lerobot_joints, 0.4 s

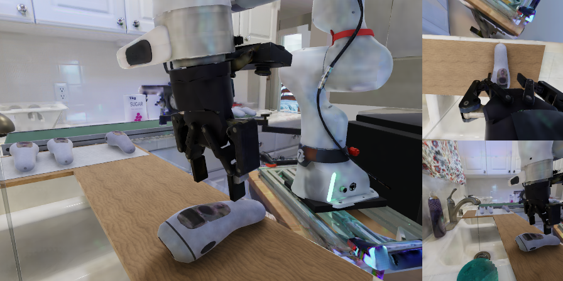R joints 41 -4 -3 -139 1 125 8, 337 272 97, -16 -8 -98, -49 87 0, 76. Camera 400 591 237, -16 -96 -22, -99 17 0
{"j1.pos": 41.4, "j2.pos": -4.3, "j3.pos": -3.4, "j4.pos": -138.5, "j5.pos": 1.5, "j6.pos": 124.9, "j7.pos": 7.7, "grip.pos": 86}

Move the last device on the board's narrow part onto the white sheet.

{"j1.pos": 41.1, "j2.pos": -4.3, "j3.pos": -3.4, "j4.pos": -138.6, "j5.pos": 0.7, "j6.pos": 125.2, "j7.pos": 7.8, "grip.pos": 86}
